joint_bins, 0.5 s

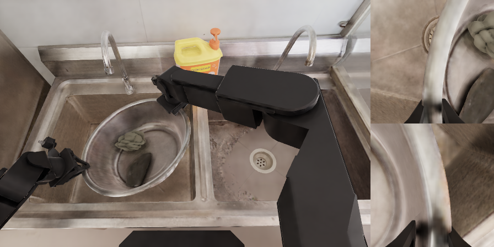R joints -89 5 111 -63 -100 -15 71, 549 -4 243, 6 -5 -100, 67 -74 7, 25. L joints 18 -56 -24 120 103 69 -51, 356 294 213, 29 -35 -89, 49 -75 46, 14. Camera 154 -41 836, 50 1 -87, -1 -100 -2

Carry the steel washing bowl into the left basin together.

154 118 127 162 131 152 106 0 137 130 98 112 108 125 134 0
